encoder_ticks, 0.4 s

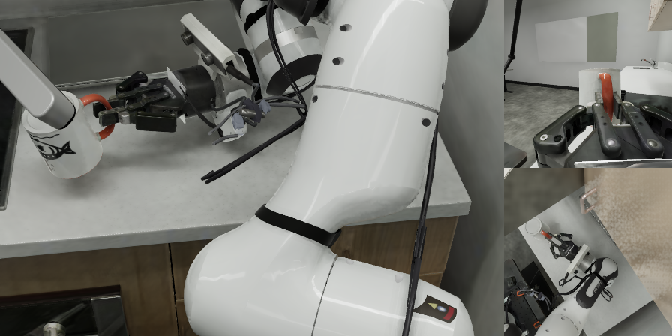R joints -25 42 24 -107 59 82 37, 478 233 306, -41 91 9, 91 42 0, 16. Camera -404 100 990, 74 -7 -67, -9 -100 0
1768,2523,2320,826,2716,2977,2467,16

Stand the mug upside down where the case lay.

1757,2567,2311,853,2705,2970,2464,0
